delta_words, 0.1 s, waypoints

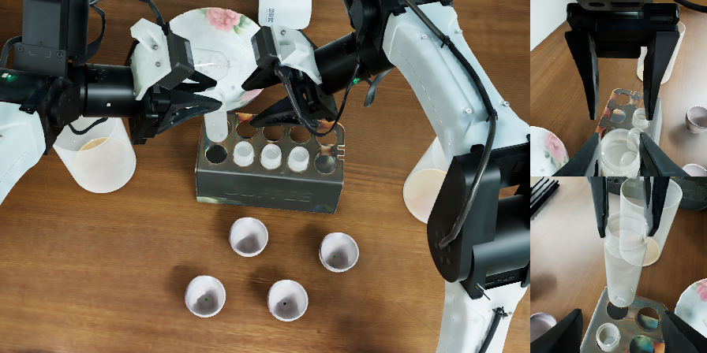R 17 649 367, -84 52 -18, -21 0 98, 49. L -42 614 356, 91 38 19, 21 0 -98, 23. Camera 856, 4 92 38, 100 -4 0

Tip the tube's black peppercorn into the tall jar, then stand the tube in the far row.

R left 12 down 2 near 3 tipright 1 close 1 L right 1 near 1 tipaway 1 ccw 1 close 5
